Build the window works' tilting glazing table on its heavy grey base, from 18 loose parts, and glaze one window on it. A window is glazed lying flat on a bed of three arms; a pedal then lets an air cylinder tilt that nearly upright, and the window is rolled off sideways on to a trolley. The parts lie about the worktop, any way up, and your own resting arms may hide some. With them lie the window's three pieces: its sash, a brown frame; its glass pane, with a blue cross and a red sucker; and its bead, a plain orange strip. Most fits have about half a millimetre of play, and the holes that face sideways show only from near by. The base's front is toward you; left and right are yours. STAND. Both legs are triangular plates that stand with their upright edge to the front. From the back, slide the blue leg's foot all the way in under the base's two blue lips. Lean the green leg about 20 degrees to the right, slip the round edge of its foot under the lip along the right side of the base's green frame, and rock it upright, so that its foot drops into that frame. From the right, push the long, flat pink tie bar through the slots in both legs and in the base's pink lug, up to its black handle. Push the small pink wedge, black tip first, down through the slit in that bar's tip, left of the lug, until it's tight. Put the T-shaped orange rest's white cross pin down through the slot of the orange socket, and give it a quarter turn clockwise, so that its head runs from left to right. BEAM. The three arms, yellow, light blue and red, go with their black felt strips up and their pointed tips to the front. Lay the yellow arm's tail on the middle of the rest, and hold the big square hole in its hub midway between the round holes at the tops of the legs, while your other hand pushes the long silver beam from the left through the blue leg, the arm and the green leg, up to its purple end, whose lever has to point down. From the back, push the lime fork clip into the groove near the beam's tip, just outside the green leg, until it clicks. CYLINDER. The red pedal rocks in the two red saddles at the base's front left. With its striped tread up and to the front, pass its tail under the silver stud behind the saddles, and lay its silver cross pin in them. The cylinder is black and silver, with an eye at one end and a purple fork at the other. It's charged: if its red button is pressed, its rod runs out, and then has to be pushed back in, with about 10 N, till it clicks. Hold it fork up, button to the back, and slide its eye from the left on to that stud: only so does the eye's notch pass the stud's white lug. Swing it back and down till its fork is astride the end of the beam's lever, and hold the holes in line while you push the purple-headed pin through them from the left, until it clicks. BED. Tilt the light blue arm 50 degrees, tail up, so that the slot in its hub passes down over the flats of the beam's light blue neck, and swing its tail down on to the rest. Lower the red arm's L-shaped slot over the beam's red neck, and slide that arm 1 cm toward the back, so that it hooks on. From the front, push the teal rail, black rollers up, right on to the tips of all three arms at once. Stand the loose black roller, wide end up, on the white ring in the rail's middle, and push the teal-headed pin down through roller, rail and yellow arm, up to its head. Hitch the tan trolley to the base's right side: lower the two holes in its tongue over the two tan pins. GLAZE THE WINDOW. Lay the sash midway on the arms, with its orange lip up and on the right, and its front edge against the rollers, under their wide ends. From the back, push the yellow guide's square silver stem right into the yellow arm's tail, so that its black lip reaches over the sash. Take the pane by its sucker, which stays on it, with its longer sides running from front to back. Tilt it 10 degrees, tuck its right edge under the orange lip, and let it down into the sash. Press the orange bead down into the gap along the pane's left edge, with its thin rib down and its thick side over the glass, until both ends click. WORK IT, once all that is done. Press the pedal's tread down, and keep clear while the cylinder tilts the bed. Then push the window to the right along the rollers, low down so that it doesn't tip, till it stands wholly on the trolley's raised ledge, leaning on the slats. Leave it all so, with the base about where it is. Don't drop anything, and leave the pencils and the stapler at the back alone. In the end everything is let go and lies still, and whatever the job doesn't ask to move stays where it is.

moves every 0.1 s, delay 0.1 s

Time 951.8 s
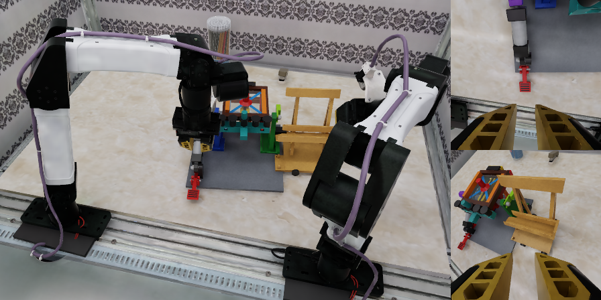C543 R556632419461564566592526529022 L475653412494600508599507489018

L509508492500495485500
L510510493500496485500
L511512495501496485500
L514505499503496485500
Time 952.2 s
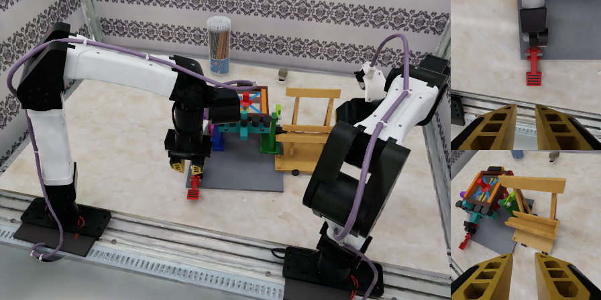C543 R556632419461564566592526529022 L469664405491600499599509489018

L517504503504496485500
L520503505505496485500
L519500507505495486500
L521499509505496487500
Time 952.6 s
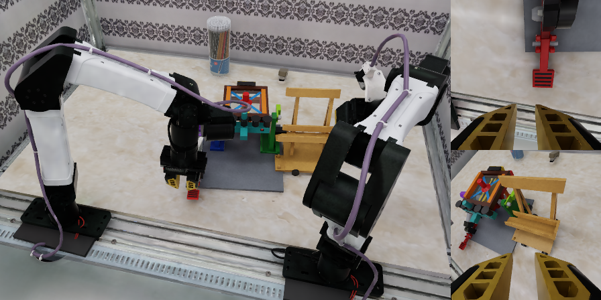C543 R556632419461564566592526529022 L467672401490599495599509490018

L522499510506496487500
L521500511506496488500
L520500511506496489500
L521499512506496489500
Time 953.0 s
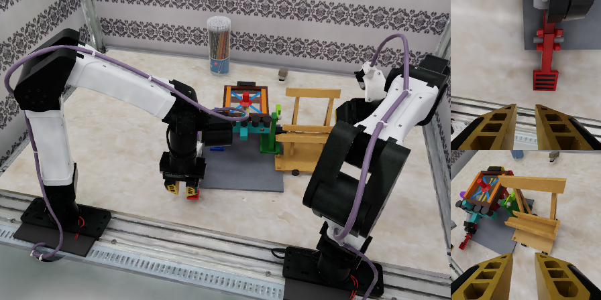C543 R556632419461564566592526529022 L467675400492599494599507490018

L521500513506497490500
L520499513507497491500
L521499513507497491500
L521499513507497491500
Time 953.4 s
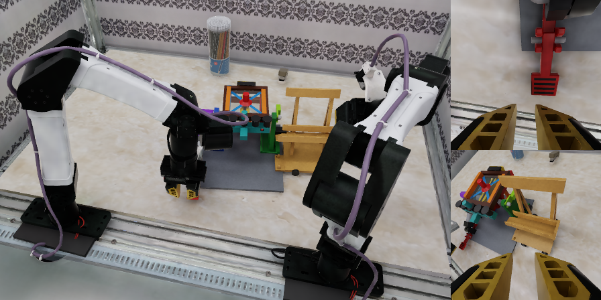C543 R556632419461564566592526529022 L467677400492599493599507490018

L520498514507497491500
L519496514507496491500
L519493514507496490500
L519492514507496490500
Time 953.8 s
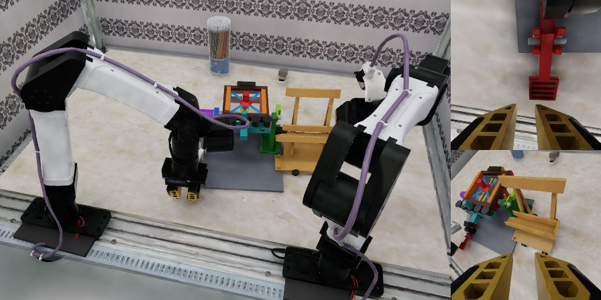C543 R556632419461564566592526529022 L468679400492599494599507490018

L519492514507497491500
L519491514507497491500
L517491513507497491500
L514491512506497493500
